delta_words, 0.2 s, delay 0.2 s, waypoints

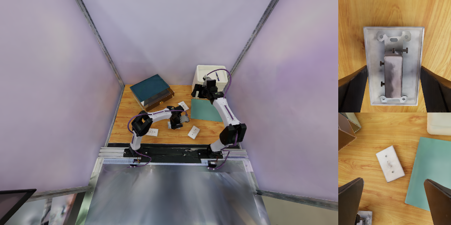R 230 702 585, -27 60 76, 95 28 12, 85. L 46 916 402, 31 95 -1, 7 -3 -100, 69. Camera 954, 0 86 50, 100 0 0

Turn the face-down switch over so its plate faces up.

R right 0 L right 6 up 24 away 4 tipaway 2 tipright 2 close 13
